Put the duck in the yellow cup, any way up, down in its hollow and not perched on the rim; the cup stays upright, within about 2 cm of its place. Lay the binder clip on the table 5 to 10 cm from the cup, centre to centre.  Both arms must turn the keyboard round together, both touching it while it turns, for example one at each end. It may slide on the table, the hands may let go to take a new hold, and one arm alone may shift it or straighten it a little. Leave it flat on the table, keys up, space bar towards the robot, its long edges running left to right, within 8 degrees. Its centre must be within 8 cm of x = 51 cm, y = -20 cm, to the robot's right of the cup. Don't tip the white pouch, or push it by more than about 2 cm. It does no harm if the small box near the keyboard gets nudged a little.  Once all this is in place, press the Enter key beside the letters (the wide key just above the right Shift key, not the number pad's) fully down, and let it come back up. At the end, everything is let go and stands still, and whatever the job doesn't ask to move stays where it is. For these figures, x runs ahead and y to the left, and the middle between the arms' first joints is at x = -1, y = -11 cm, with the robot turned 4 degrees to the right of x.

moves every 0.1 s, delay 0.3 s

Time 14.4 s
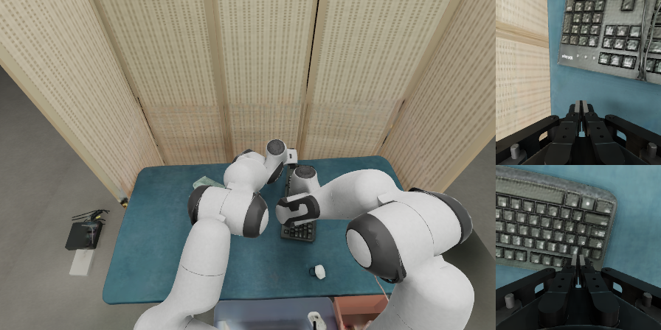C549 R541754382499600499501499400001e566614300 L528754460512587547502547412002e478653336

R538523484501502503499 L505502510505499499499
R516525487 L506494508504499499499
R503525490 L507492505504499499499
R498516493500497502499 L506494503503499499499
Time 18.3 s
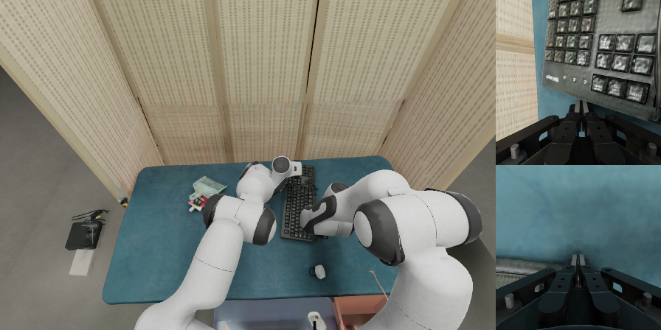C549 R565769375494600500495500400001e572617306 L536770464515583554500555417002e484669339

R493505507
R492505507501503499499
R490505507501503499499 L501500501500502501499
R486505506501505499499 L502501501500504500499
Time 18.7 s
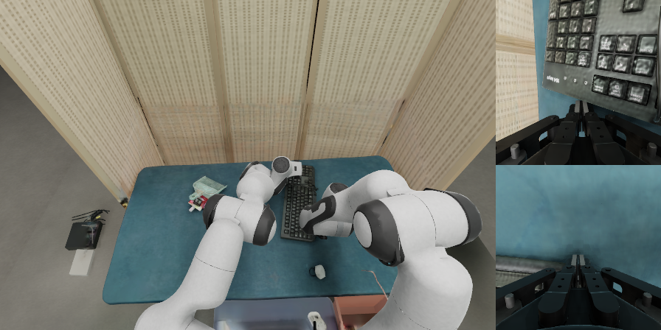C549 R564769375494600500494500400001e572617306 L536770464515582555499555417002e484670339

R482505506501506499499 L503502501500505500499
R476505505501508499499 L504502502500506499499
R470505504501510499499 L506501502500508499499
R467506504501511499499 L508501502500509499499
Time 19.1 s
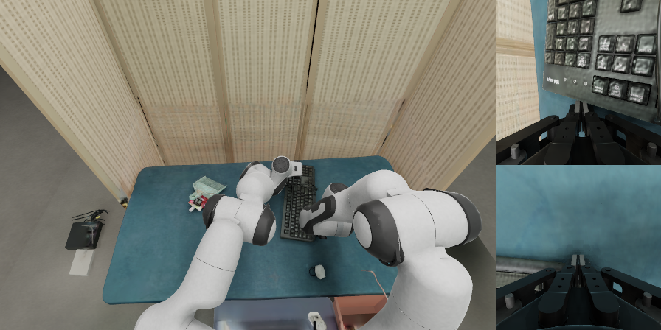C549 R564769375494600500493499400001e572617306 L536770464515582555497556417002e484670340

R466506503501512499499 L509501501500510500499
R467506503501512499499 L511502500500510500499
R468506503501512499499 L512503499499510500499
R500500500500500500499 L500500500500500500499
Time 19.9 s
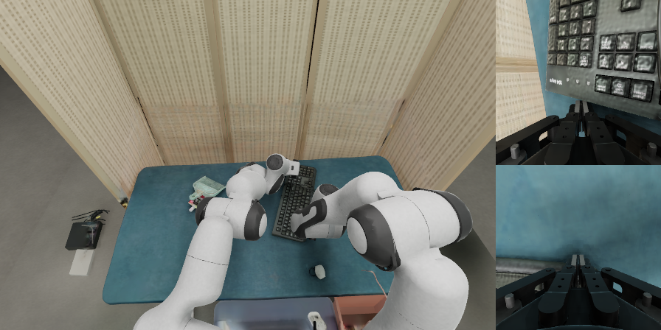C549 R554769374494600500480499402001e568617305 L538769467524581553485557419002e477673343

L501500498
L501500498
L501500498
L501500498
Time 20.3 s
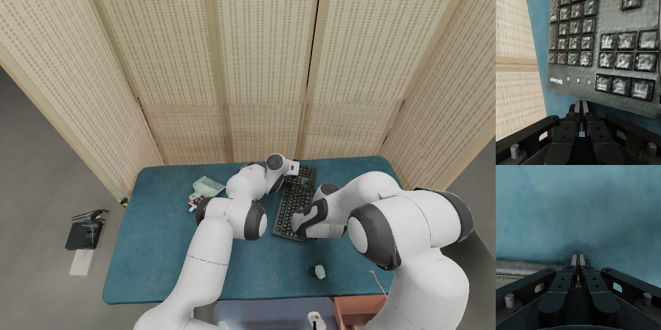C549 R555769374494600500480499402001e568617305 L537769467524581553485557419002e477673343

L501500498
L501500498
L501500498
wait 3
R501504500501499499499 L496503500499496501499
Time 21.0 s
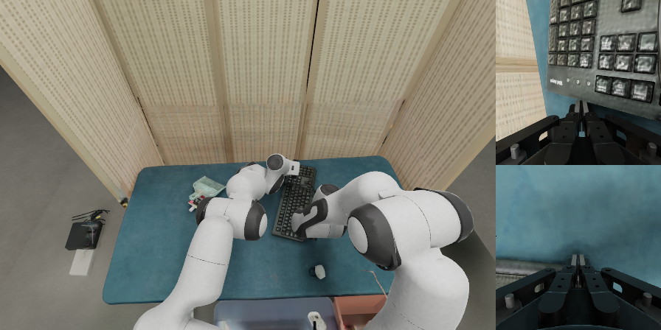C549 R555769374494600500481499402001e568617305 L538769467524581553485557419002e478673342

R502508500503498498499 L493505501498492501499
R502508500503498498499 L493503501498493501499
R502507500502498498499 L495500501498495500499
R500506501 L497499501
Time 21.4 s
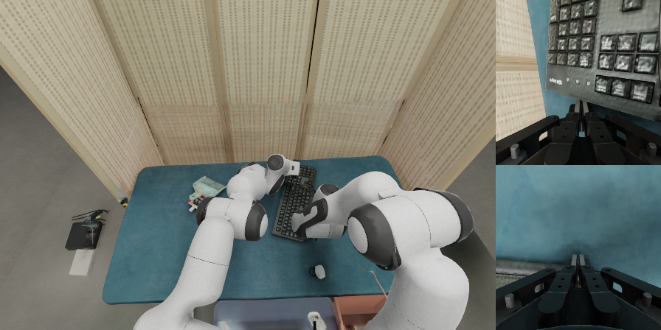C549 R555769374494600500481499402001e568617305 L537770467523581554487557419002e478673342

R500505503 L496498501
R495502504501501499499 L500499500498501501499
R490501505500503499499 L505500499498503501499
R489501505500503499499 L505500499498503501499
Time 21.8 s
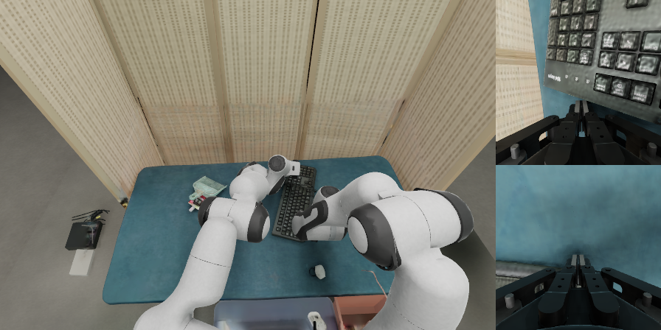C549 R556769373495600501482500402001e568617305 L537770467521581554490557418002e480673342

R490501505500503499499 L505500500498503501499
R493501505500503499499 L503500501498503501499
R495501505500503499499 L503501501498502501499
R494501505500503499499 L503501501
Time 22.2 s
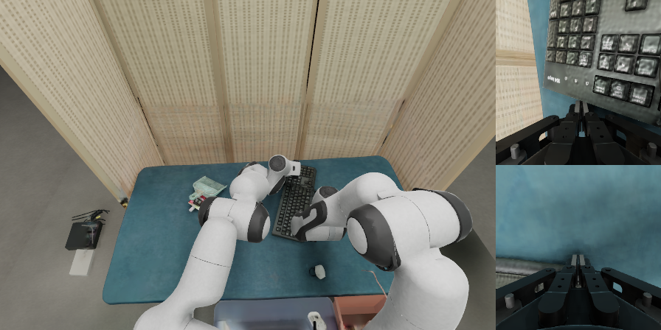C549 R554769373495600501482500402001e568617305 L538770466521582554490556418002e480673342

R494501505500503499499 L503501501
R493501505500503499499 L504501501499503500499
R491501505500504500499 L505501501498503500499
R488502504499505500499 L506501501498505500499
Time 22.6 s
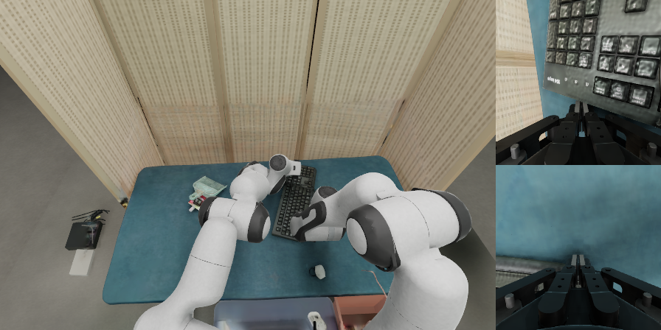C549 R554769373495600501482500402001e567617305 L538770466521582553489556418002e480673342

R485502504499507500499 L508502501498505499499
R479503503499509500499 L510502501498507499499
R474504502499510500499 L512503500499508499499
R471504502499511500499 L513503499499509498499
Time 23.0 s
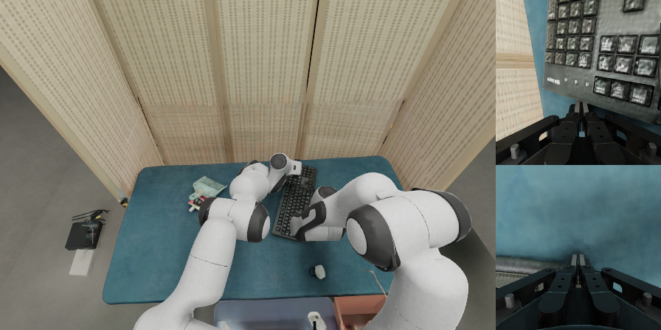C549 R554769373495600501480500402001e567617305 L538770467521583552486555418002e480674342

R469504502500512499499 L514504499499510498499
R470504503501512499499 L515504497499510498499
R471504504502512499499 L515504497500510498499
R472504504503512498499 L515505496500510498499
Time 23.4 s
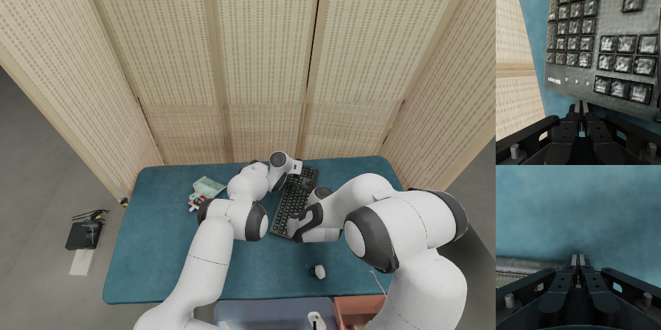C549 R549769372495600501473500404001e566617304 L541769467524583550480555419002e478675343

R473505505503513498499 L516506494500511498499
R473505505504513497499 L516506493501511498499
R473506505504512497499 L517507492501511498499
R475506505505512497499 L517506491502511497499
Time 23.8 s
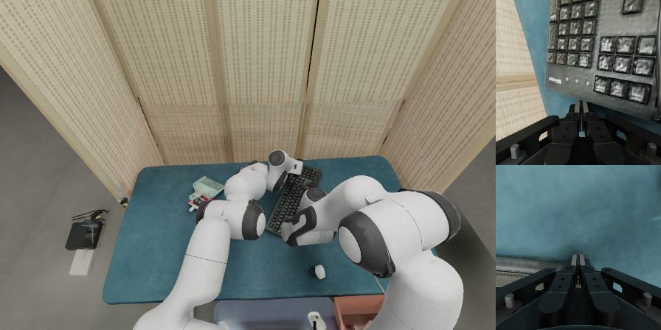C549 R543769371496600502464501407001e562617303 L544769467529583548473555421002e476677343

R475507506505512497499 L517506490502511497499
R476507506505512496499 L517506490502511497499
R476507506504512496499 L517506489502512497499
R475507507504512497499 L519506487503512496499
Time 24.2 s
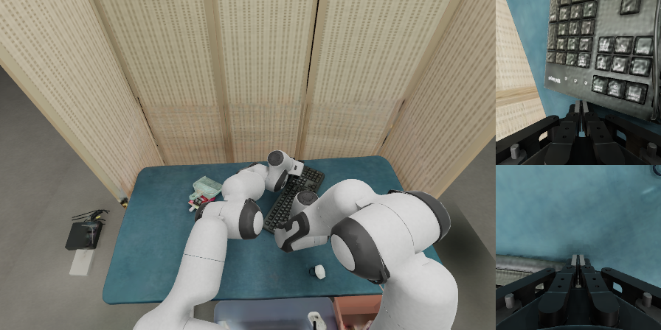C549 R537768370498600506454504411001e558617301 L547769466535582546467557425002e475679344

R474507508504512497499 L519506486503512496499
R500500500500500500499 L500500500500500500499
R500500500 L500500500500500500499
R502500501
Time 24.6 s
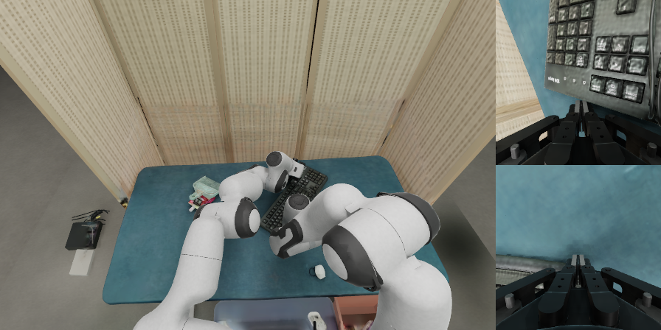C549 R532768369501600508447507416001e553617299 L550769464540580545461559429002e473680345

R502500501
hold
hold
hold
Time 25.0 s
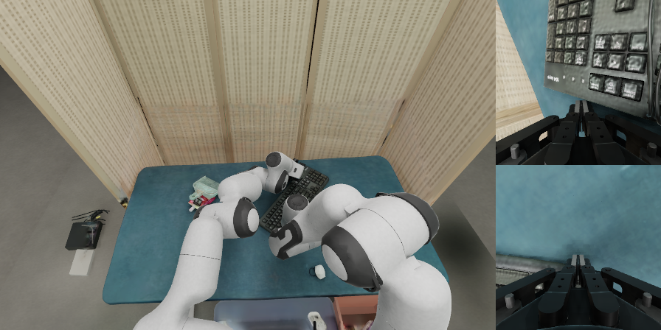C549 R531768369501600508446507416001e553617299 L551769464542579544460560431002e473681345

hold
hold
hold
hold
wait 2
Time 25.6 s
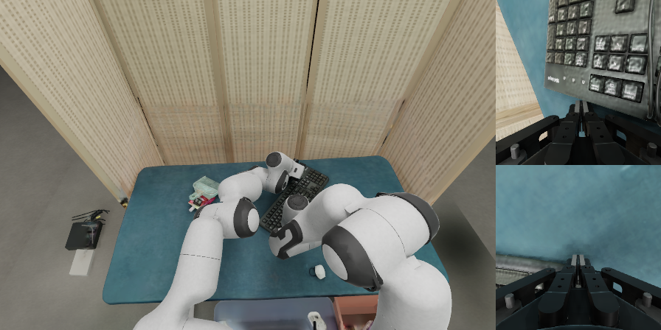C549 R532768369501600508447507416001e553617299 L552769464542579544459560431002e473681345

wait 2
R504502504501501499499 L497503502497498502499
R508505507503500499499 L495506505494496504499
R511506508503500498499 L496506505494496504499
R512509508503500498499 L499504505497497502499
R510509506 L502504503
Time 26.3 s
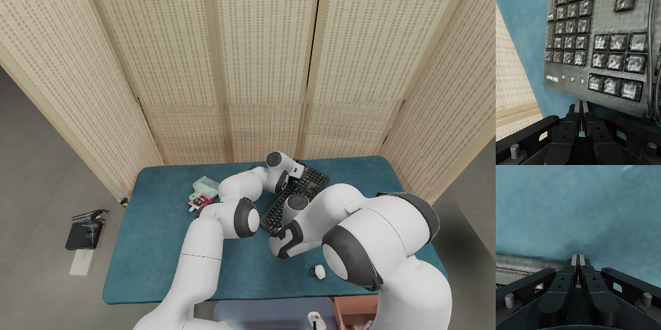C549 R532768369501600508447507416001e553617300 L551770464540581543459558429002e473681345

R506509504 L503505502
R501507504500502499499 L506504498501502497499
R496504505500504499499 L509501495502504496499
R495504505500504499499 L510501495502504496499
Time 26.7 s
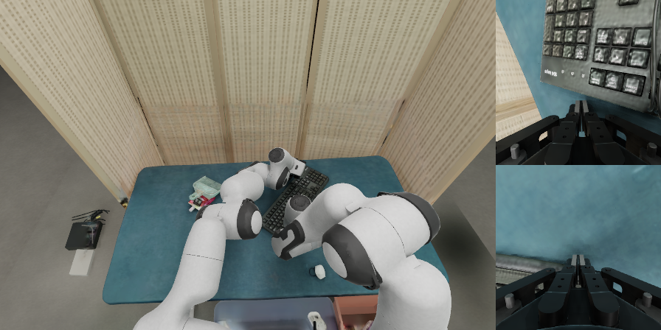C549 R534768371501599511447510416001e554617300 L550769465536584541459554426002e475681344

R495504505500504499499 L509501495502504496499
R495504504500504499499 L507502495502503497499
R495504504500504499499 L506503495502503497499
R495504504500504498499 L506503495502503497499
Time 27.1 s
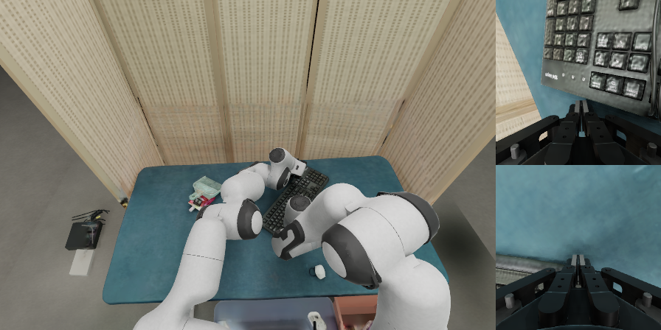C549 R534769371501599511447510416001e554617300 L551769464537584541459554426002e475681344

R495505503500503498499 L506503495502503497499
R496505502 L506503495502503497499
R495505502499502499499 L507503494502504497499
R493505501499504499499 L510504491504506495499
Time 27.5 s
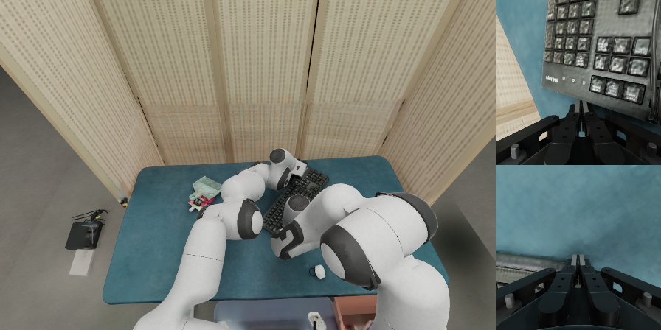C549 R533768371502599511445511417001e553618300 L552769464537583541459554427002e475681344

R491505501499505499499 L513505489505507494499
R487505499499507499499 L517505484505509493499
R483505499499509499499 L520506480505511492499
R481505499499510499499 L522506477504513493499
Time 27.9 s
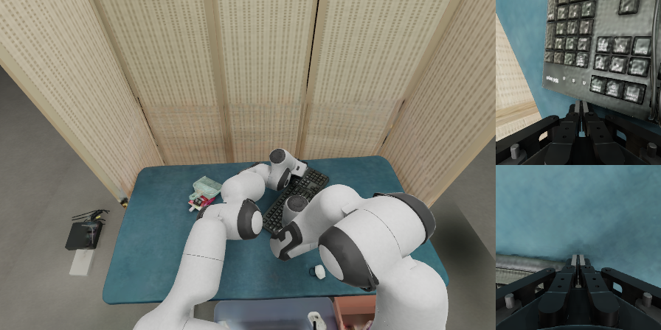C549 R532769371502599511443511419001e552618299 L553769464538582542458556428002e475681344

R481505499499511499499 L523506475502514494499
R483505501499510499499 L521506476501513496499
R485505502500509499499 L520505478500512497499
R489504503500507500499 L516503481500509497499
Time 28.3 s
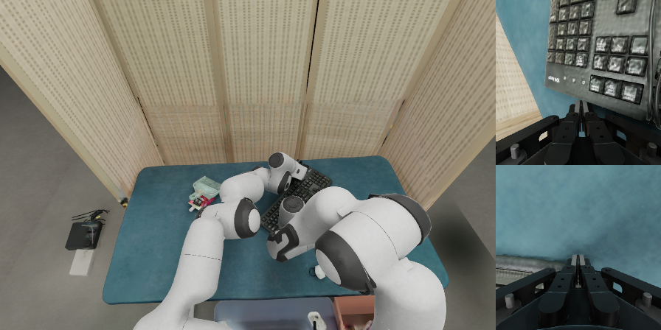C549 R530769370503599511437511423001e550618298 L556769462544579543456560434002e474681345

R492503503500505500499 L513502482499508498499
R494503504499504500499 L509503485499506498499
R496503504 L506503487499505498499
R496503504 L505504488499505498499
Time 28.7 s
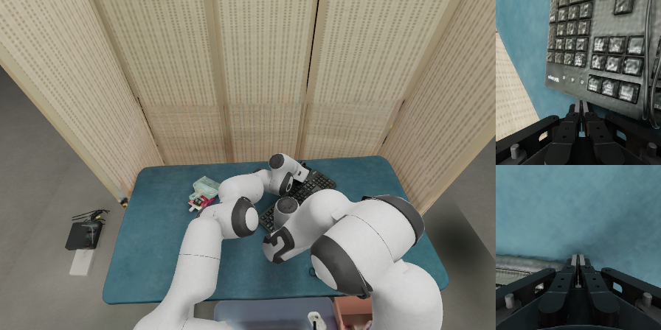C549 R526769369504599511431511428001e547618297 L561768459548578540451562438002e473682345

R496503504 L504504488499504498499
R496503504 L504504488499504498499
R496503504 L504504489499504498499
R497503504 L504504490499504498499
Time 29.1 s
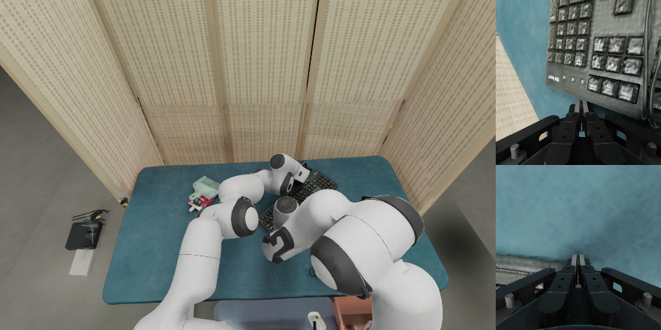C549 R525769369505599510430511429001e547619297 L561768458549578539450562439002e473682345

R498503503 L503504492499503499499
R500502502 L502504494
R501501502 L501504497
L500503498
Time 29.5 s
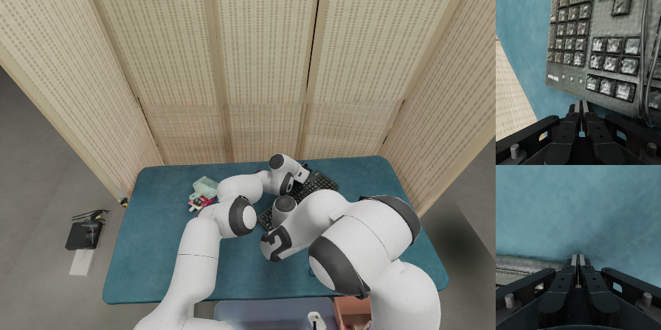C549 R524769369505599509429510430001e546619298 L562768456551577537450562440002e471681345

L500502499
L500502500
L500502500
L500502500
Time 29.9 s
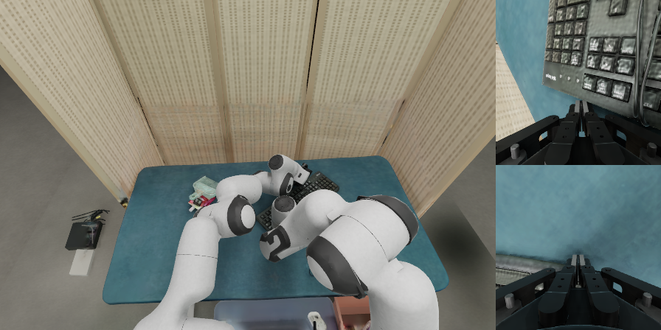C549 R524770370505599509429510430001e546620298 L563769455552577536449562441002e471681345

L500502500
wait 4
L500498502
L500498502
L500498502
R500487498 L500498502
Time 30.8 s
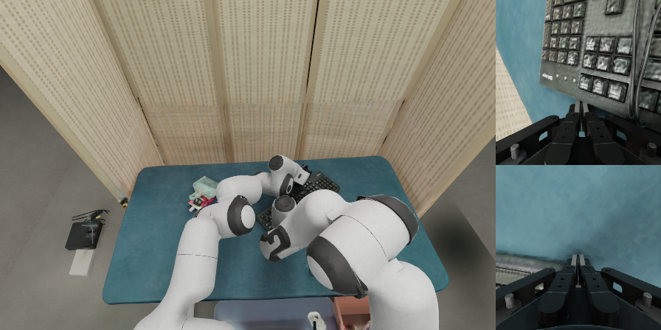C549 R524770370505599510429510431001e545620298 L563770455552578536449562440002e471682345

R499475496 L500498502
R518464505501499499499 L500498502
R536456512 L500498502
R558462519499500497499 L500484504
R573472521498500495499 L500471506
R580484523497499494499 L478462496500499502499
R580492525497498493499 L455455485498499505499
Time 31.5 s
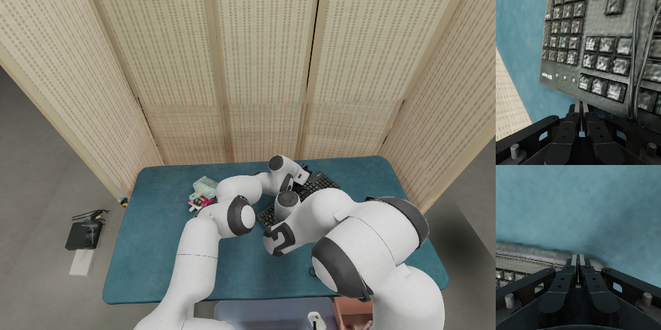C549 R529762376506599514429514431001e549617296 L563770455552578536449562440002e470681345

R578497528497498492499 L429462470496499509499
R576500531497498492499 L409472458494498512499
R571504539497498491499 L401483445492498514499
R567506546497498491499 L399490436492497515499
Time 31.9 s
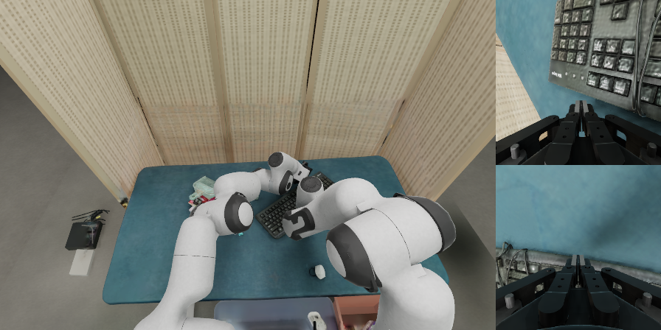C549 R550757387510598516428518433001e556615297 L562764455552577536448562441002e469677345

R554507558496498491499 L409493423492497516499
R542508568496498492499 L420493415493497516499
R520509577496498492499 L441491405494497516499
R504510583497499493499 L457489400495496516499
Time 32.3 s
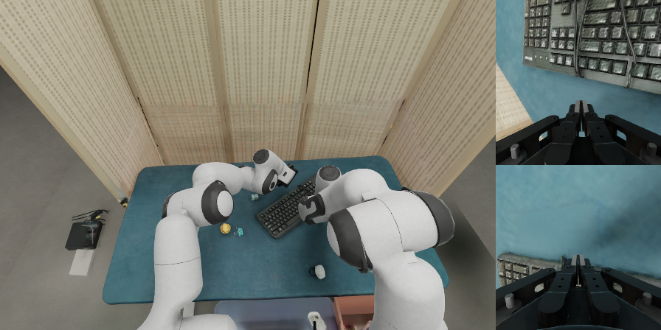C549 R575755402517597519430526434001e559619306 L538759442543585530440551438002e455654341

R487511586497499493499 L477487399495496516499
R477512587497500493499 L490485401496495515499
R472513586498502494499 L501485406497495515499
R472514586498503494499 L506486410498495515499
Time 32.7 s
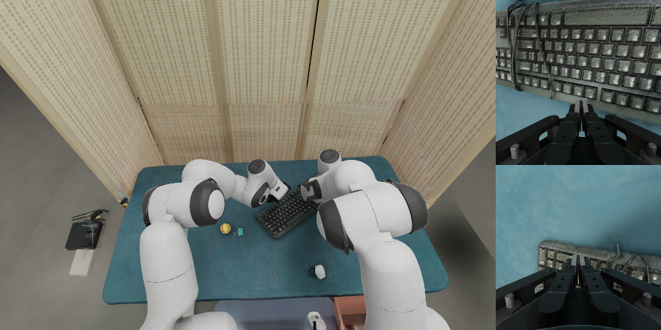C549 R583754425525595521434532433001e557630318 L525761415530593520433536435002e452636330

R476516578498504496499 L506490422499495512499
R481517571498504498499 L504494434501495508499
R490522551498504499499 L497501459502495505499
R497525535498504500499 L491509480503495503499
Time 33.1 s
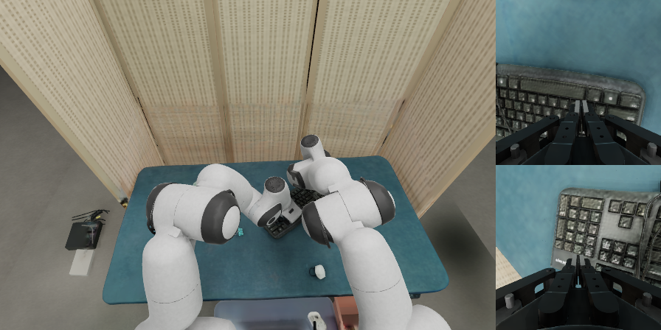C549 R573755449531593522438537431001e552646329 L530761385517598513428522434002e462624318

R503519519498504500499 L490506498503494500499
R504511510498505501499 L492502507503495498499
R504502504498505501499 L495497510503495498499
R503496501498505502499 L498496510502496497499
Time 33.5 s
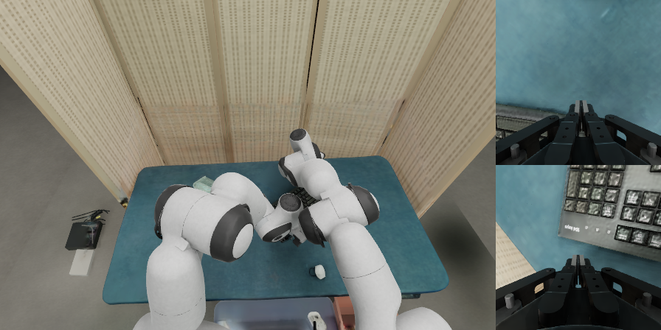C549 R568761464533592522439538431001e553664337 L533764369510599512427516434002e469620311

R503494499498505502499 L500496508502496497499
R504495497498505502499 L500496508502496497499
R504497497498504501499 L499496507502496498499
R503499497 L499497504
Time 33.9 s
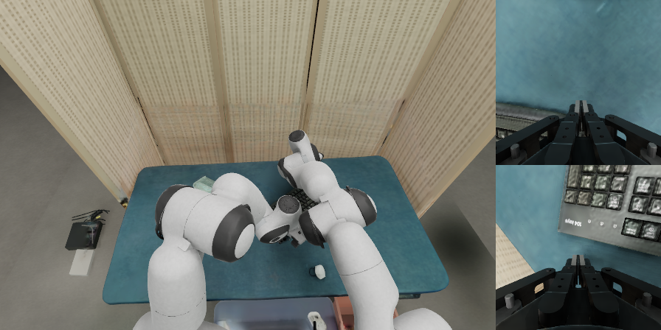C549 R568764466533592522439539431001e554669339 L531764369510599513427516433002e470620311

R501500497 L500498501
hold
hold
L499498500
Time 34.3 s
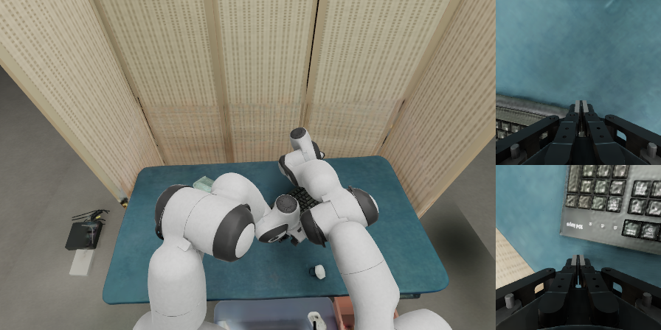C549 R569763466533593520436537433001e555670339 L531764371511598515430519431002e470620311

L498498501
L498498501
L498499500
hold
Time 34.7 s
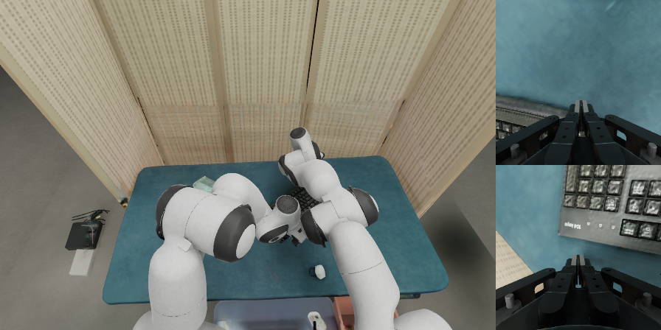C549 R569763465532593519435536433001e555670340 L532764371511598515430519431002e470620311

hold
hold
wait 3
R502504499 L498505502500501500499
R503509499500501500499 L496510504
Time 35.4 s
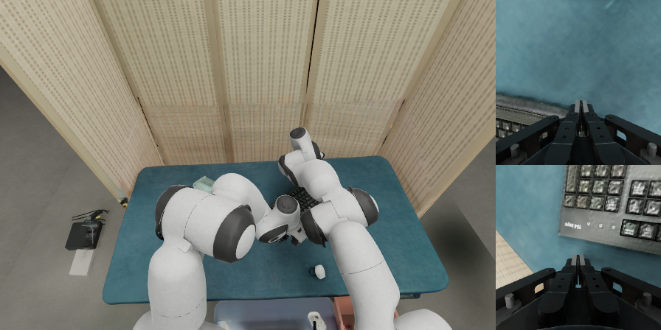C549 R569763465532593519436536433001e555670340 L531764371511598515430519431002e470619310

R503513499 L496514505
R503516499 L499518504
R502516500 L502520502
R502515502 L505520501
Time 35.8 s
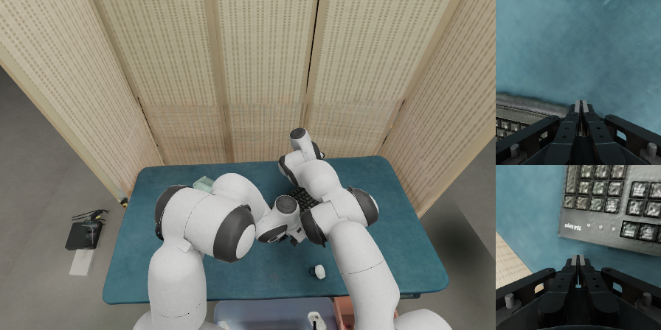C549 R569764465533593519436536433001e555670340 L530764372510598516430519431002e470620310

R501512504 L506519501
R500510505 L507517503
R500505506 L507513505
R500500506 L507511506
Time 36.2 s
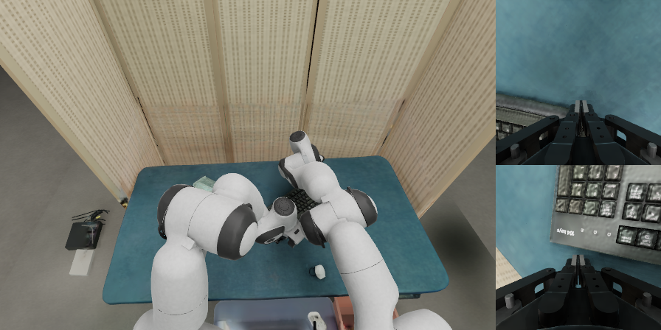C549 R570768463534593517435536433001e555672340 L528767371510598516429518432002e471621312

R502498503503500501499 L505508510
R504497500 L503506513
R507498497502502502499 L501505514499502500499
R510498493500504503499 L500505514498504501499
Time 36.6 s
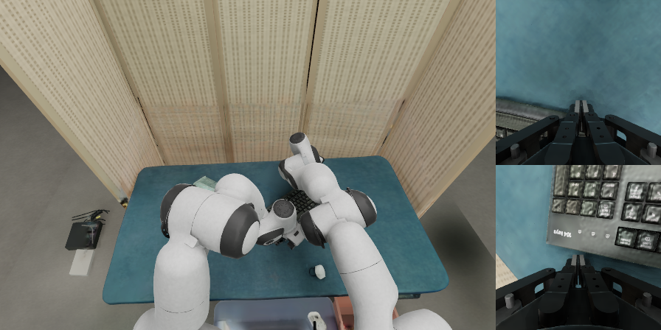C549 R570770463534593517435536433001e555672340 L528769371510598515429518432002e472622313

R509497493500503503499 L500506511498504501499
R507496494500502503499 L501507509497503501499
R504496495500502503499 L502507506497502501499
R502497495 L502507506497502501499
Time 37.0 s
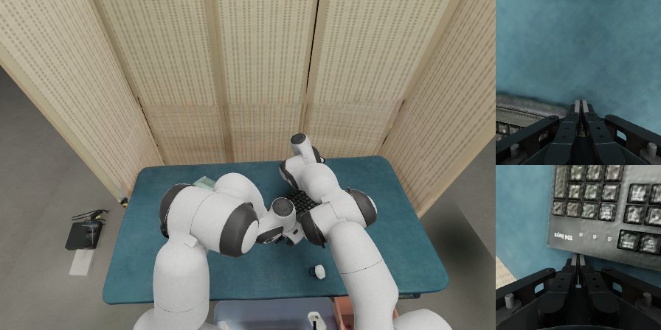C549 R571770463534593517434536434001e555672340 L527769373510598516429518432002e471622313

R502497495 L502507506
R503497495 L502508506
R504498494500501503499 L502507506
R504499494500502503499 L501506506498501500499
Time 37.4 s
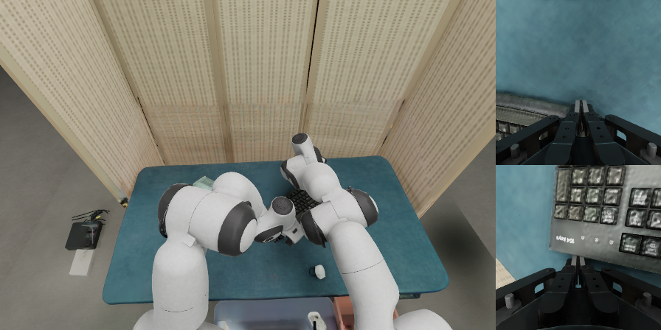C549 R573770463534593517434536435001e556671340 L527768373510598516428518433002e470622314

R507500492499503504499 L499504504498503501499
R509500489499505505499 L497502503498504502499
R513500485498507506499 L494500502498506503499
R516501481497509507499 L492499501499507504499
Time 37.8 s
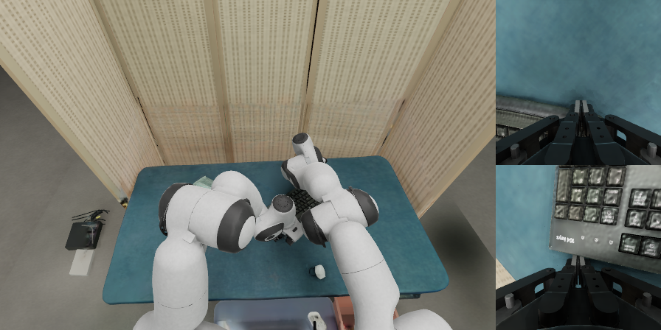C549 R573770462534593517433536435001e556670340 L527770374510599513427516434002e470624316

R518502478497510507499 L490499501499507504499
R519502475497511508499 L489499501499508504499
R517503473497511507499 L488500501499508503499
R516503472497511506499 L488500501499508502499
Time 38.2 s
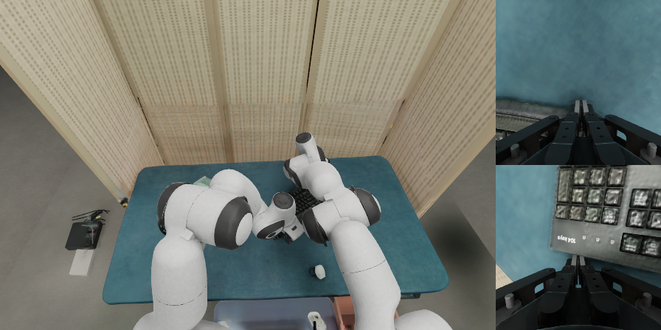C549 R577769461533593515429535438001e557669340 L527771375508599510422513438002e468624317

R514503471497511506499 L488500501500508502499
R513503471498511505499 L488500501500508502499
R514503469498511504499 L488500501500509501499
R514503468498511504499 L488499501500509501499
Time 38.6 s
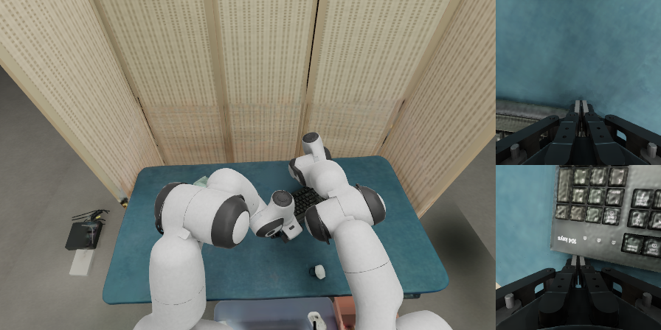C549 R582769457531594511423532445001e559666339 L524771375506599509417510445002e466624318

R513502468499511503499 L488499501500509500499
R512502468499511503499 L488499501501509500499
R512502467499511502499 L488499501501509500499
R510502467499511502499 L488500500501509500499
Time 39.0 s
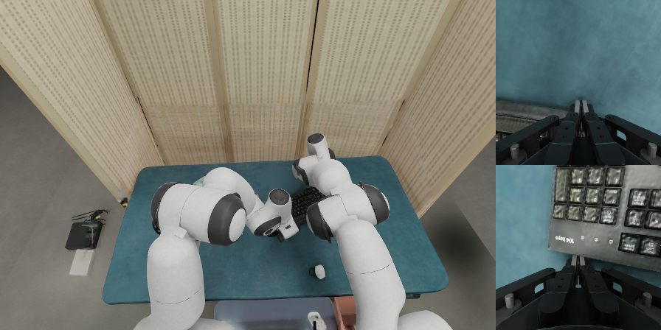C549 R587769452531595508418531452001e559662338 L522771376507599507412509453002e464625318

R510502467499511502499 L488500499501509499499
R509502467500510502499 L488499499501509499499
R508501467500510502499 L489499499501509499499
R507501467500510502499 L490499499501509499499
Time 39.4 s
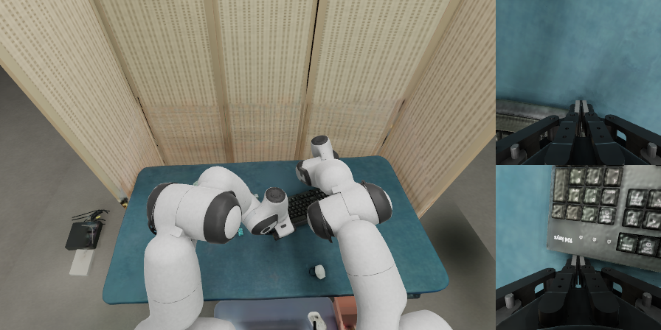C549 R592770446532595505414531460001e559658337 L520771378508599507409510461002e462625319

R507501466500511503499 L490499499501509500499
R506502466500511503499 L490499499501510500499
R506501466500511503499 L490500499501510501499
R505502466499511504499 L490500499501509501499
